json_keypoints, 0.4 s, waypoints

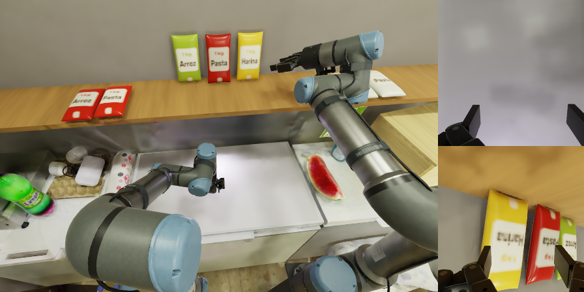R 647 -194 600, 61 63 -47, -72 69 -1, 66. L 397 89 86, 0 0 -100, 12 99 0, 87. Camera -97 59 973, 66 -2 -75, -4 -100 0
{"right": {"points": [573.7, -270.0, 656.8, 678.3, -223.6, 600.5, 616.3, -164.1, 599.9]}, "left": {"points": [396.6, 88.9, 205.9, 403.1, 142.4, 86.1, 390.6, 36.0, 85.8]}}

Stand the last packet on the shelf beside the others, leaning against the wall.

{"done": true}
